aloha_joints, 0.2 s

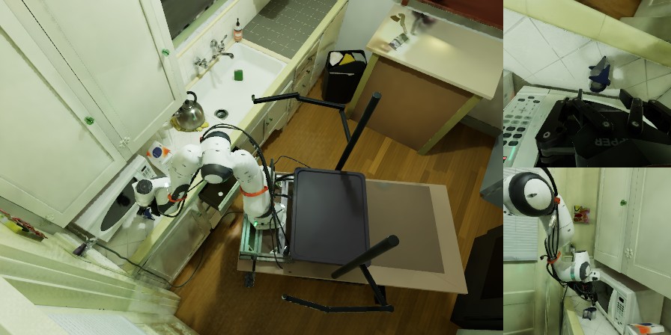R joints -10 18 15 -129 -26 164 36, 609 66 118, 30 -3 -95, 16 99 2, 76. Camera -25 549 1644, 5 -46 -89, -99 -11 0
[-0.174, 0.306, 0.258, -2.256, -0.456, 2.860, 0.633, 0.87]

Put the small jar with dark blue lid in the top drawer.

[-0.145, 0.316, 0.246, -2.220, -0.480, 2.817, 0.650, 0.87]
